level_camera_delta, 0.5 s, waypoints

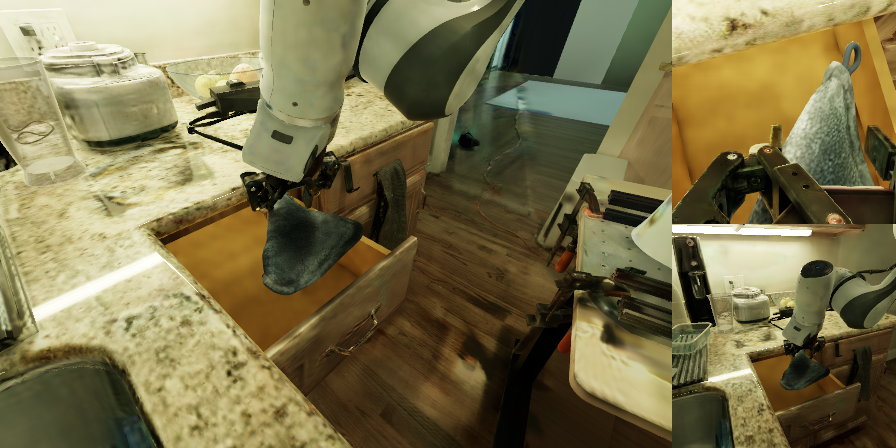R -77 278 429, -20 91 36, 86 -1 51, 63. Camera 261, 0 59 81, 100 0 0

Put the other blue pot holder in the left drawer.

R471569522501501502461
